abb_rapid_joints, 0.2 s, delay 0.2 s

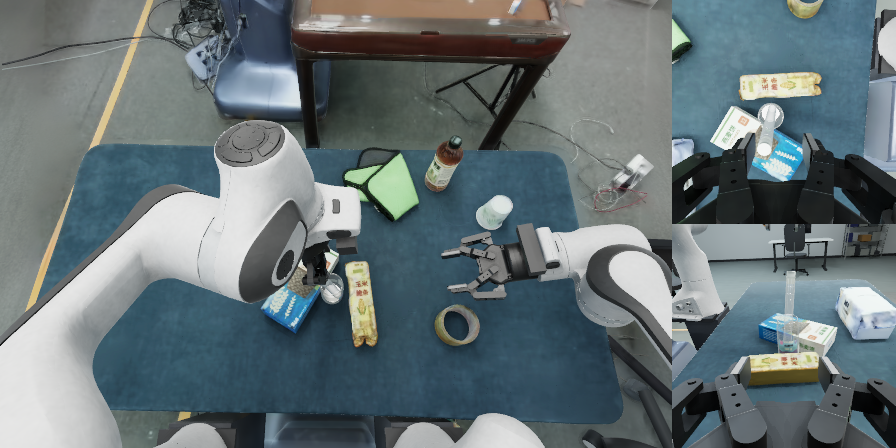R joints 60 -80 -100 -137 -16 106 -142, 368 -295 192, -6 94 -33, 100 5 -5, 61. L joints -6 -20 -25 -136 -22 117 24, 357 -34 308, -7 -18 -98, -100 -1 7, 43. Camera 174 -60 918, 38 0 -92, 0 -100 0
T_ROB_R: MoveAbsJ [60.2,-79.6,-99.5,-137.1,-16.1,106.3,-141.6], vmax, fine, tool0;
T_ROB_R: g_MoveTo 61.0;
T_ROB_L: MoveAbsJ [-6.5,-20.3,-25.4,-135.9,-22.1,117.3,24.1], vmax, fine, tool0;
T_ROB_L: g_MoveTo 42.6;

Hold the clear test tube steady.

T_ROB_R: MoveAbsJ [64.7,-78.4,-100.1,-144.4,-16.4,117.3,-136.9], vmax, fine, tool0;
T_ROB_L: MoveAbsJ [-5.0,-21.2,-20.2,-139.2,-25.2,118.3,31.1], vmax, fine, tool0;
T_ROB_L: g_MoveTo 43.0;
